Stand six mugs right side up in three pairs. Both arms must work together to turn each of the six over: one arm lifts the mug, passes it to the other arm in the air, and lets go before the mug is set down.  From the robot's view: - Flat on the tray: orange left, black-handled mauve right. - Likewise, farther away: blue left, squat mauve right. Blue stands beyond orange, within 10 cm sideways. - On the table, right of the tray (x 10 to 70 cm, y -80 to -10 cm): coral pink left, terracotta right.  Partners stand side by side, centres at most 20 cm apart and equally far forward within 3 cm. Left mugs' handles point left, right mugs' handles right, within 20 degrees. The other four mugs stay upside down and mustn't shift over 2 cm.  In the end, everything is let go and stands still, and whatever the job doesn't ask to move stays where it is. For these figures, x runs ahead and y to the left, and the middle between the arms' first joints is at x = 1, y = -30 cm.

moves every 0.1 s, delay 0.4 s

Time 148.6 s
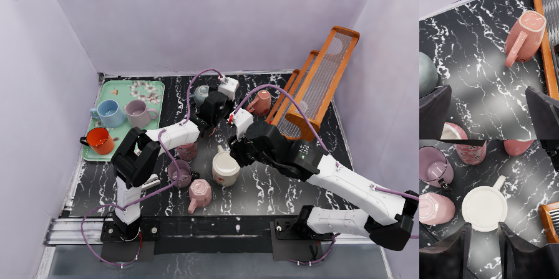C559 R519674344446559560572495569034 L523699408548531582587496450088

R503488511507502505500 L536493521507507498500
R503488513507502506500 L540492524508507497500
R501492511506502505500 L534495520507506498500
R499497510503501504500 L527502515505505500500
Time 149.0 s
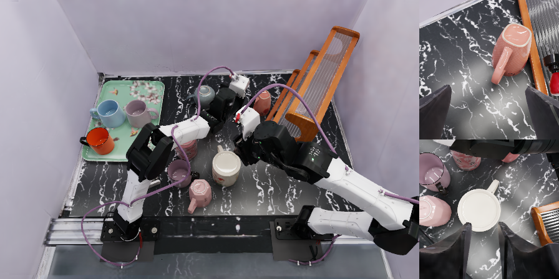C559 R522670344445554564573493568034 L534701414554528579583497444088

R497501509500500503500 L521503514504504500500
R496504509499499503500 L519501514504503500500
R495504507498498503500 L516500513504503500500
R493504504498496503500 L513501511503502500500
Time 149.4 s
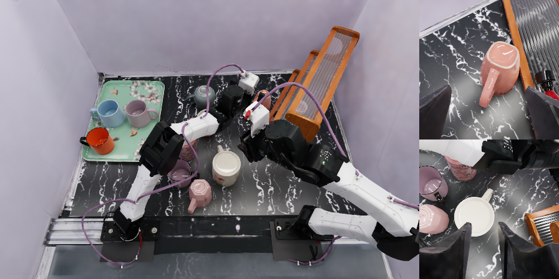C559 R524664345444546569575493566034 L545703419560524577579497439088

R492504503498496503500 L511499509503502500500
R491504503498496503500 L510498508503502500500
R491504503498496503500 L509497508504502500500
R491504504498496503500 L510497508504501500500
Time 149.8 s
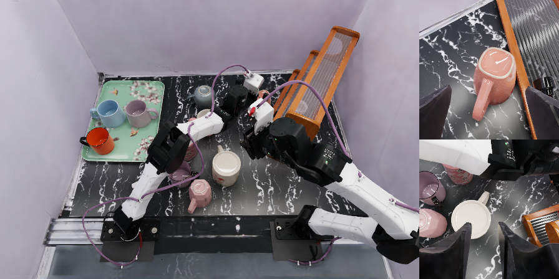C559 R526663347444545570576495564034 L549705422562523575578497437088

R492503504499496503500 L509498508504501500500
R491504504499497502500 L508496507503501500500
R491504503499497502500 L505495506503501500500
R491505503499497501500 L503493505503500500500
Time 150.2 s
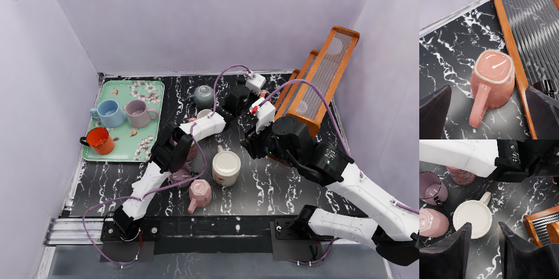C559 R526663347443545569576497565034 L552707424563522574577497436088

R491505503499497501500 L502491505504500500500
R492506503 L502491505504500500500
R494506503 L502491505504500500500
R496506503 L502492504503500500500
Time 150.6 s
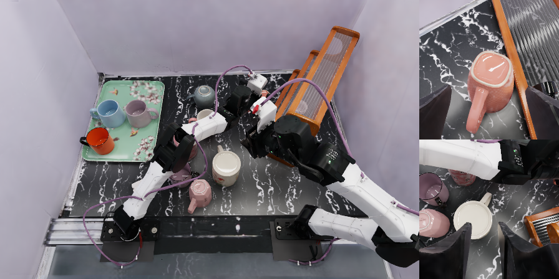C559 R526662347442544568575498566034 L553709424563523574576497435088

R498503502 L501496503
hold
L499502501
L499502501
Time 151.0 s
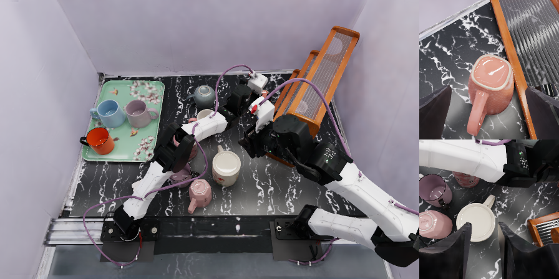C559 R524664348440544567574499567034 L553706425564521574576499435088

hold
hold
hold
L506509505
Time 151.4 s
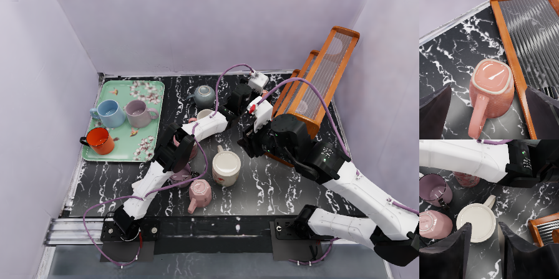C559 R524664348440544566574499568034 L554706425564520574576499435088

L511517508500499499500
L511520509
L509526507
L508521505
L508512506
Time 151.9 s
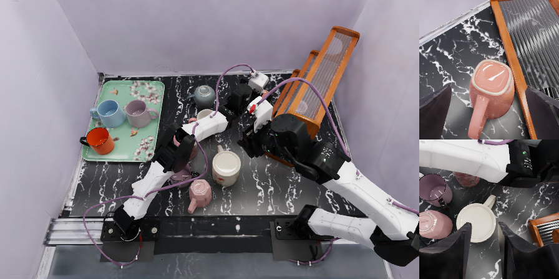C559 R524664348440544566574499568034 L555706427564519575576499435088

L507507506
L504504503
L503505502
L502507502
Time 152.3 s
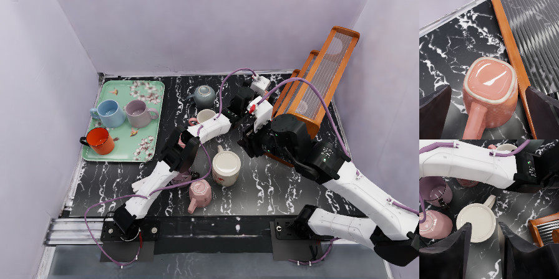C559 R524664348440544566574499568034 L558715429564520574576499435088

L504507503
L504509504
L503511503
L502508501
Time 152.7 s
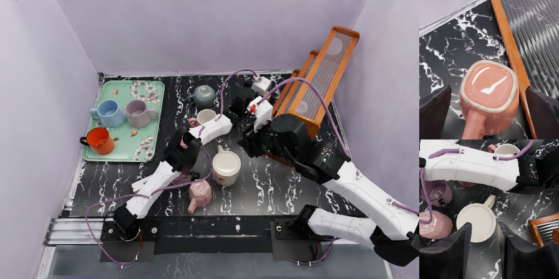C559 R524664348440544566574499568034 L559716430564520574576499435088

L500505500
hold
hold
hold
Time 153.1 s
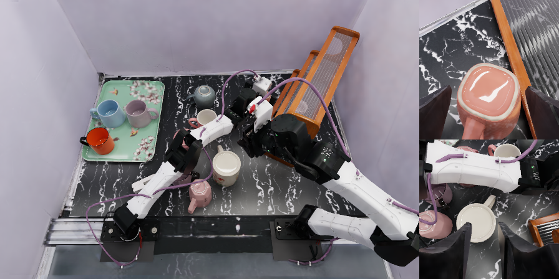C559 R524664348440544566574499568034 L560719432564520574576499435088

hold
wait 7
L501499499500499500460
L500499500500499500460
L500499500500500500460
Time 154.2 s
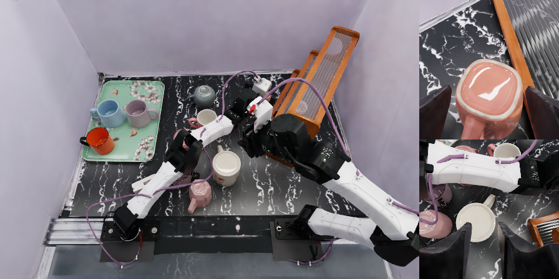C559 R524664348440545566574499567034 L560720432563520575576499435088

L500499500500500500460
L500499500500500500460
L500498500500500500460
R499493507496501505525 L500485500
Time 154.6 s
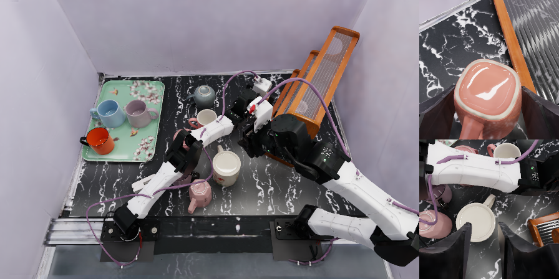C559 R524664348440545566574499567034 L560720432563520575577499436073

R499486513493502510525 L500471500
R497480517490502514518 L493459499500499495490
R491477515489500517500 L486447499500498488490
R488480509490498516500 L483441499502497484490
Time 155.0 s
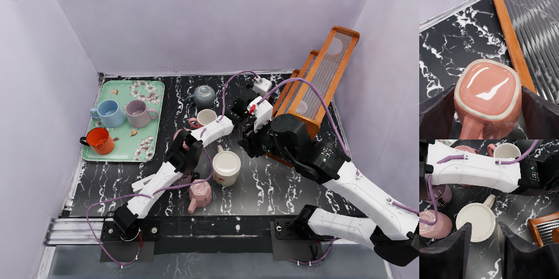C559 R524664348440545567574499567040 L560720431563521575577499436073

R487481509488497517500 L478429498502495479490
R488485504491496513500 L482429504505495480490
R489487500493496510500 L486430509508496481490
R489486502492496512500 L482419511510494477490
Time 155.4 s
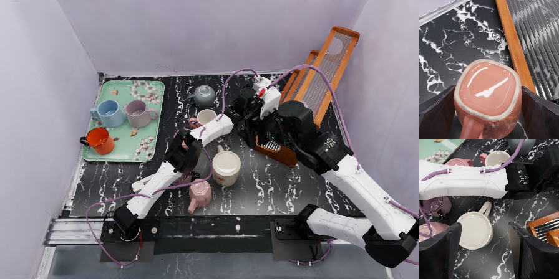C559 R527659356441543568579511561058 L558719429562526574578495437073

R489488500493496510500 L484421510511495479490
R490489501495497509500 L486422509511496481490
R491494498496497506500 L491421511513497483490
R492495496498496505500 L493425510513497485490
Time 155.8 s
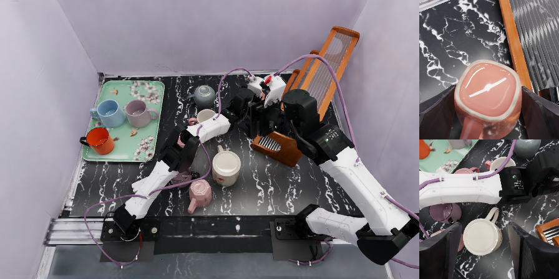C559 R526656359438542566577522559058 L555718427561526575579486440073

R493489503494497509500 L483418507511495480490
R493489503494497508500 L483420506511495481490
R494490504495498507500 L485421507512496482490
R494495499497497504500 L491424510514497484490
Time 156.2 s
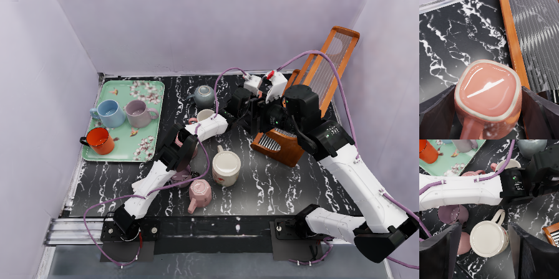C559 R525655360436542565577527558058 L554716427561523576579481442073

R495492504494498508500 L485425506511495480490
R497487511490498512500 L476425499508493475490
R497488510491499511500 L477430498508494478490
R496492505493498508500 L482428502510495480490
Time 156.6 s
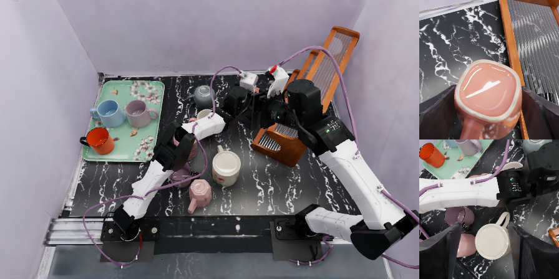C559 R525653362434541563575533557058 L551708428560518578579475445073

R493496495496496505500 L490429507513496484490
R493490500494496508500 L483427501511495479490
R495490503494497507500 L483435499509496482490
R496488509491498510500 L474428494508494477490
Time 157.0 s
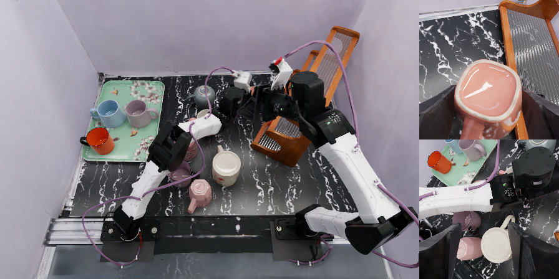C559 R526651366433540562574543552058 L547705426558515580579466449073

R497493506492498507500 L479427498510495479490
R497492508489497510500 L472420495510494475490
R496493503491497508500 L478425498511495478490
R497493501493497507500 L481434498510496481490
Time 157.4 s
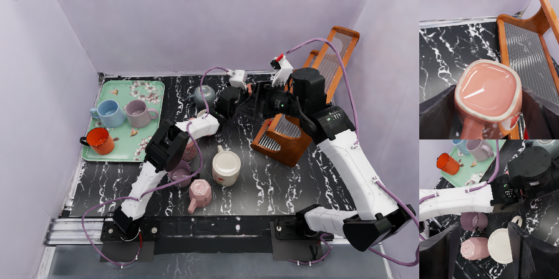C559 R525649367429538560570548552058 L545701425556511582578459452073

R497493503491497508500 L477431495510495478490
R498490508488497510500 L470430489508494474490
R498490510489497510500 L470434488507494476490
R498493511487497511500 L466424487509493473490
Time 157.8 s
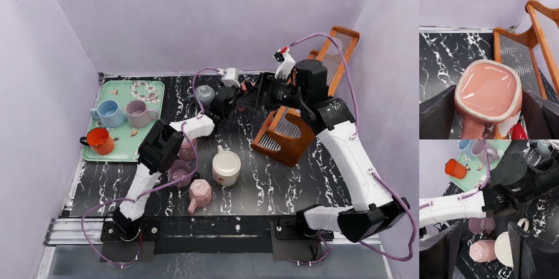C559 R526648371428538558567557548058 L540693424553504585574450456073

R496497503490496508500 L474426493511495476490
R497492505489496510500 L469427488510494474490
R497491503491497509500 L473435490509495477490
R498490508488497511500 L467436485508494475490
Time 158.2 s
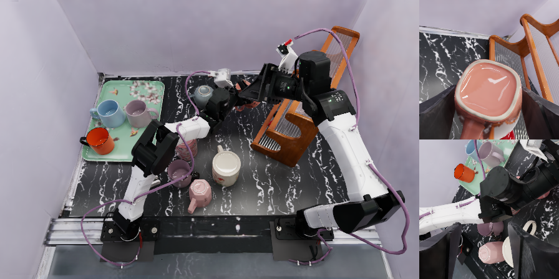C559 R526645375425537555563565542058 L535688421549500587569439461073

R498492511486497512500 L463432483507494472490
R497493510488496511500 L466436485508494474490
R497495512487496512500 L462431484508494472490
R496494512486496513500 L460430483509494470490
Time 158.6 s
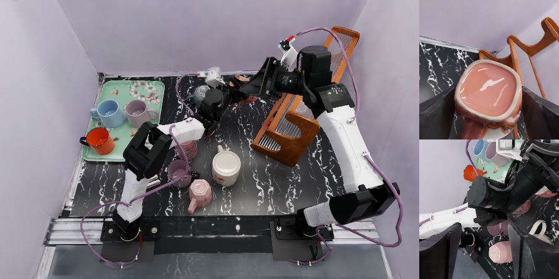C559 R527644378422535552558573537058 L529680418545493589561430464073

R496490510489496512500 L464440484508495474490
R495490514490496513500 L462440483508494473490
R495492516489496515500 L460439482508494471490
R495491512492496513500 L465448483508495475490
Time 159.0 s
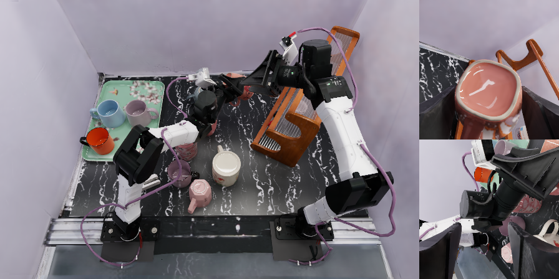C559 R527644383419534547550582527058 L522671414537487592550419468073

R494494517490496514500 L460447482508495473490
R493495519490496515500 L457445481509494471490
R493495515492496512500 L463454484508495475490
R493497517492496512500 L462453484509495475490
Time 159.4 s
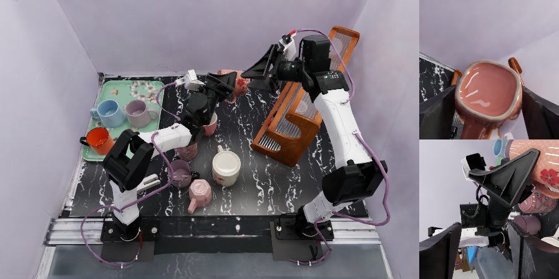C559 R527643389415530544541590517058 L514663410529481594536411471073

R494498516492496512500 L464454485509496476490
R493497516493496512500 L464459484509496477490
R495497511495497510500 L470464487508497481490
R493499508496497508500 L473465487508497482490
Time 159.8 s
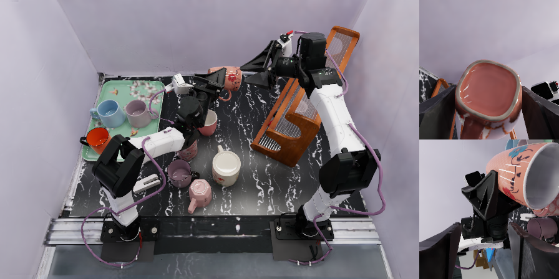C559 R525644394412526541531595508058 L506655407520475595521406471073

R491500504496497506500 L476468487508497484490
R490504504496497505500 L476471487507497486490
R489509505495497504500 L477472488507497487490
R490510505495497504500 L479472488507498488490
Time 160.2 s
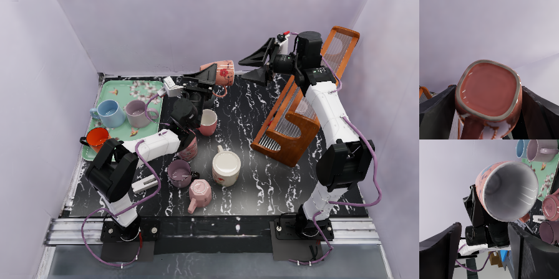C559 R524643399410520539522597503058 L500650406513472595508405471073

R488511503495496503500 L480473488507498488490
R487510502495496503500 L480475488507498489490
R486511501495496503500 L480476489507498489490
R488510500496496503500 L483478490507499491490
